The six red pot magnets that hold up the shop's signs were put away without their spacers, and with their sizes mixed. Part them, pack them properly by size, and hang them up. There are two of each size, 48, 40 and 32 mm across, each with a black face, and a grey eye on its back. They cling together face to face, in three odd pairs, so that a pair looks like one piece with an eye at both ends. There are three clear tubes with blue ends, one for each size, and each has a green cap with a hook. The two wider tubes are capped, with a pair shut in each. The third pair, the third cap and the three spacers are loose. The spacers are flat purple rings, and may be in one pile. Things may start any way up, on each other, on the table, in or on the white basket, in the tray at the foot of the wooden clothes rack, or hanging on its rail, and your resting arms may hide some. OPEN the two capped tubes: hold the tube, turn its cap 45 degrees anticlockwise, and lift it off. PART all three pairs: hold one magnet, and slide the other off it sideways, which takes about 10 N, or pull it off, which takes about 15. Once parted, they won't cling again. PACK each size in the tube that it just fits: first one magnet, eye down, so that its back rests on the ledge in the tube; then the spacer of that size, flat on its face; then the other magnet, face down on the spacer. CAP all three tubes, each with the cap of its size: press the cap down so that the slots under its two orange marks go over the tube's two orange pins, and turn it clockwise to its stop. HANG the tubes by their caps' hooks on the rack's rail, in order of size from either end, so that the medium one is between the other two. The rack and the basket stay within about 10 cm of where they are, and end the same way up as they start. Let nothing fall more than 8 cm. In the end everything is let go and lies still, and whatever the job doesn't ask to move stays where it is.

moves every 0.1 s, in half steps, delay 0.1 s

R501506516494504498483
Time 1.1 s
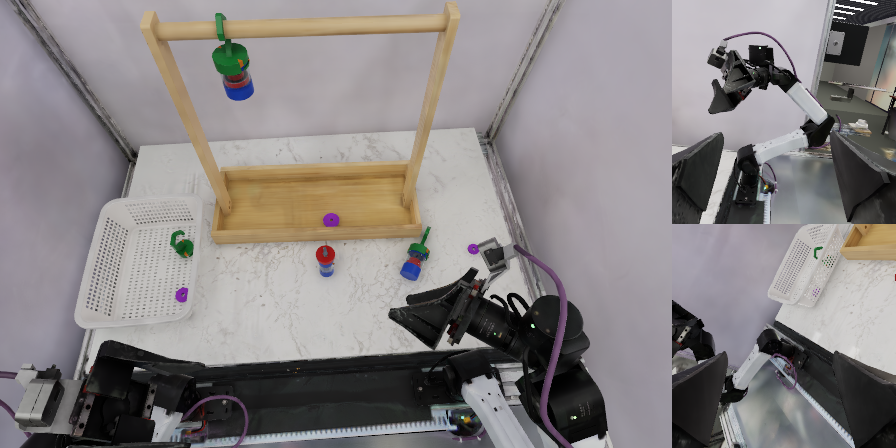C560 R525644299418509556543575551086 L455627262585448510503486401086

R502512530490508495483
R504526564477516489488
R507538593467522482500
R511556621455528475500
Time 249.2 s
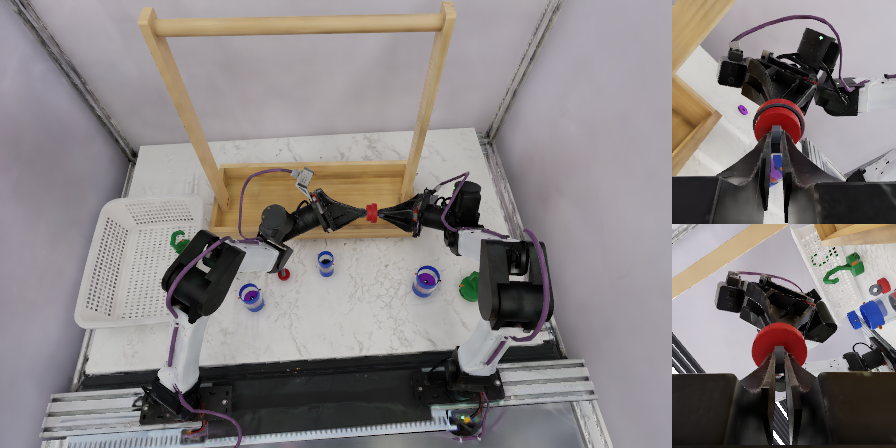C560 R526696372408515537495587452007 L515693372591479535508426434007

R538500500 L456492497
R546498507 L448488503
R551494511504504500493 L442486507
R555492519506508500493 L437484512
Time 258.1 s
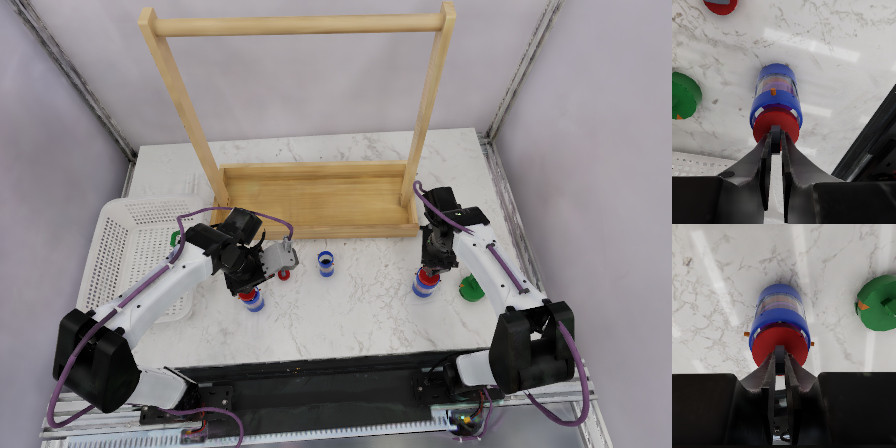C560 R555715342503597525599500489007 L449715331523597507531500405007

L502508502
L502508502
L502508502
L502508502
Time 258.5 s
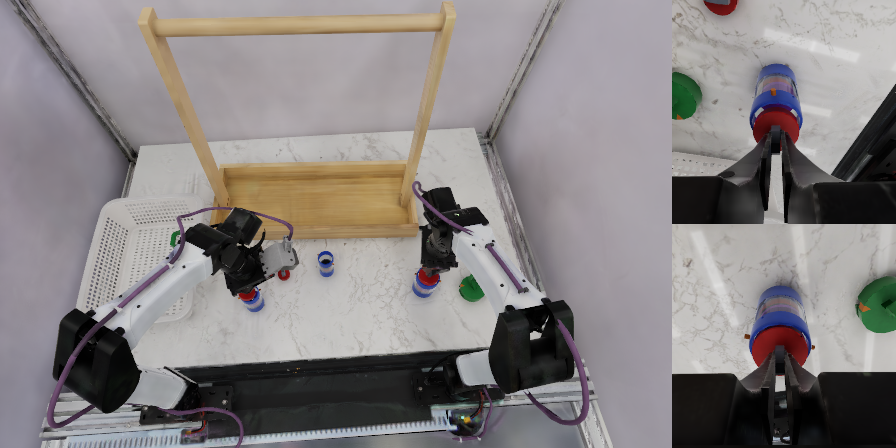C560 R555715342503597524599500489007 L449715331523597507531500405007

L502506502
L502508502
L502508502
R500498500 L504508502
R500500502 L504508504
R500500504 L508510504
R502502504 L510512505
R500502504 L510512503
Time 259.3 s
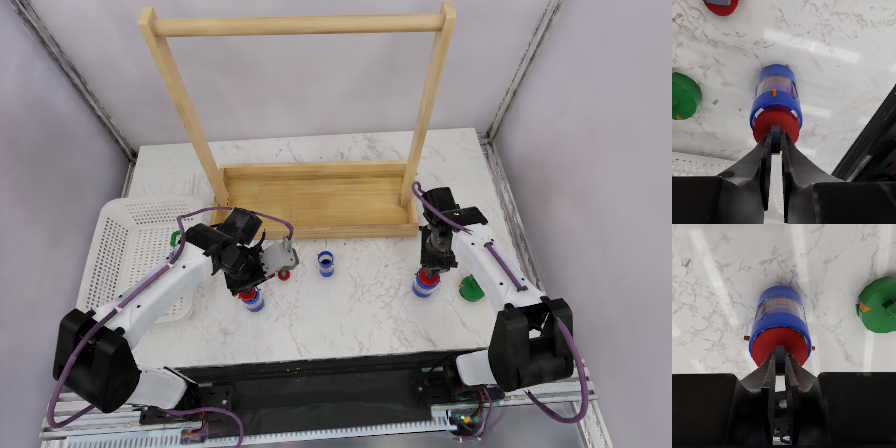C560 R555716342503597523599499489007 L450715331523597508531500405007

R500502504504500500493 L508510502
R500502502510500501493 L504504502498498500493
R500504502514500499493 L502496504500496496493
R500506500522500497493 L502498504500496492493
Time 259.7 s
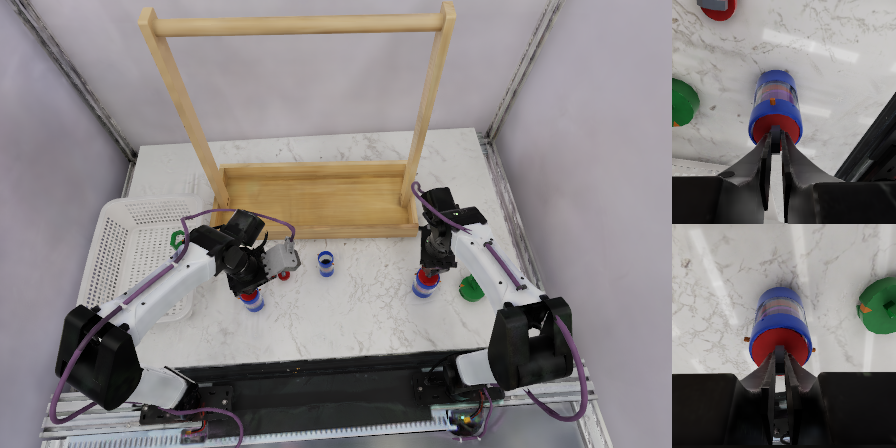C560 R555717342503597524599500490007 L450718331523597507531499405007

R500502500528502498493 L500498502503496488493
R502502500530502498493 L500496502505498482493
R504502504530504498493 L502492502507498476493
R506508508526504496493 L502486504510500475493
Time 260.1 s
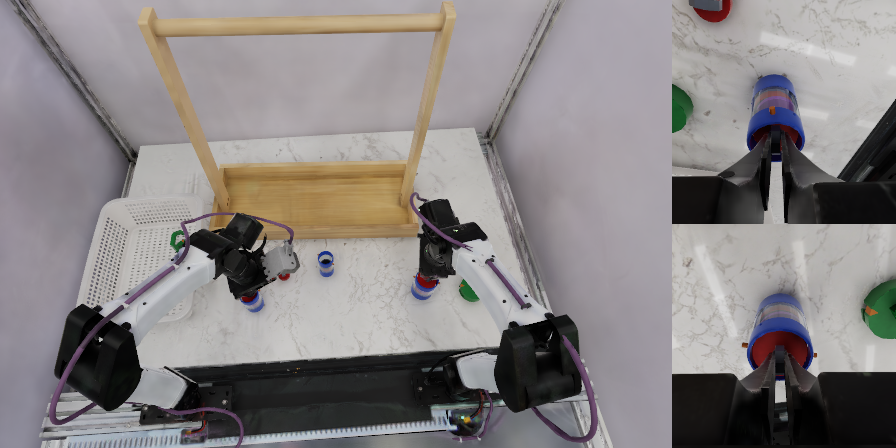C560 R554718340503594534600500490007 L449721330527596507532498405007

R505512510522504495493 L504484506512502473493
R505514512516504497493 L506488506512504475493
R505514512512504499493 L504492504509504479493
R505508514512502499493 L506492504509504483493
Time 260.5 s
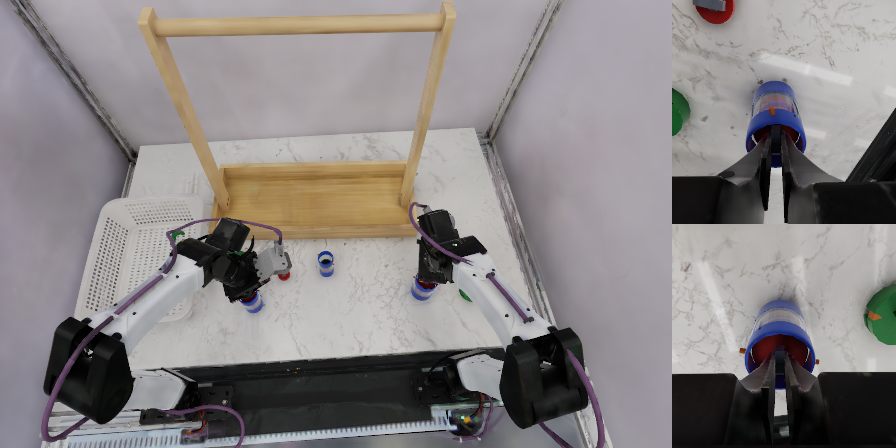C560 R554721340504592539600500490007 L449722330536593510533498406007

R505506512510502499493 L506492506507504486493
R505500514510502499493 L508488508507504488493
R505498512510502499493 L506486508507502490493
R505496512510502499493 L506486506504502492493
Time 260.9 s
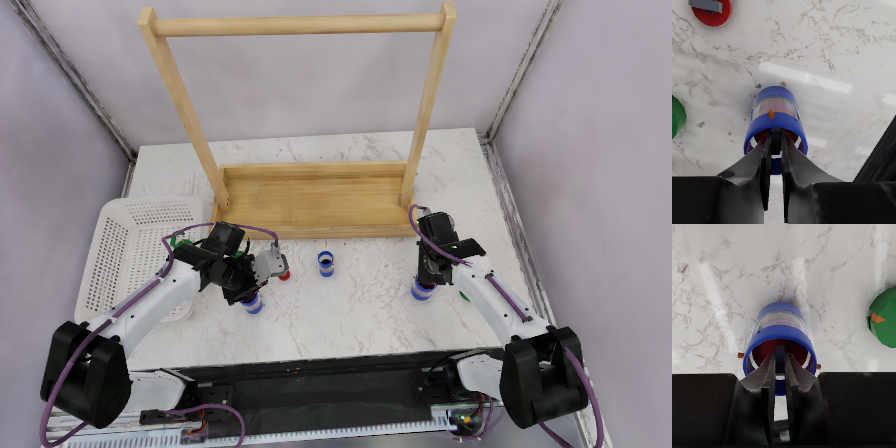C560 R554722340504592539600500490007 L449723330539592511533498406007

R505496512510502499493 L506486506504502492493
R505496512510502499493 L506486506504502494493
R505496512510502499493 L506486506504502494493
R505496510508502498493 L506486506504502494493
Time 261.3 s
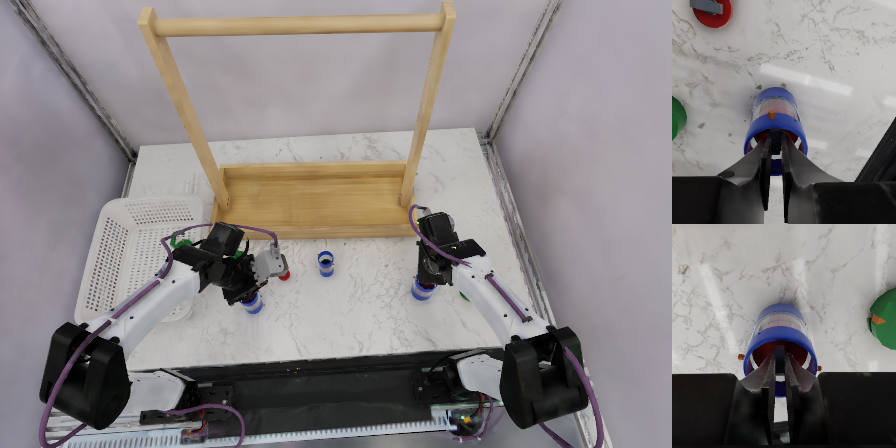C560 R554722340504592540599500490007 L449723330539591511533498406007

R505494510506502498493 L506486506504502494493
R505494510506502498493 L506486506504502494493
R504496508 L504486506504502494493
R504496506 L504486506504502496493
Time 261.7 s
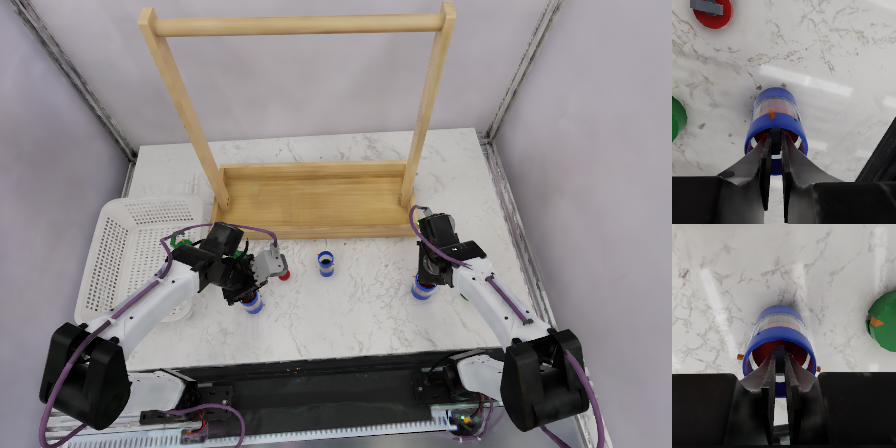C560 R555722341504591542599500490007 L449723330540591512532498405007

R502498504 L504490506
L504494504
L502494504
L502494504
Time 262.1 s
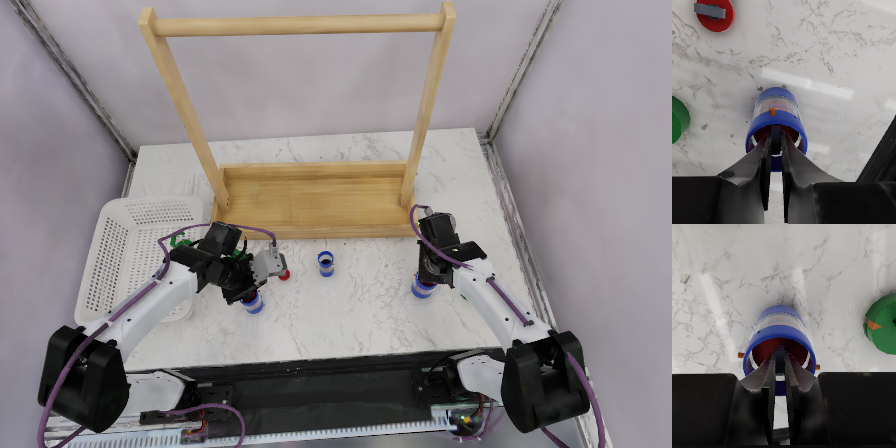C560 R555722341505590543599500489007 L449722330541590512532498405007

L502494504
L502496504
L502494504
L502496504
L502496504
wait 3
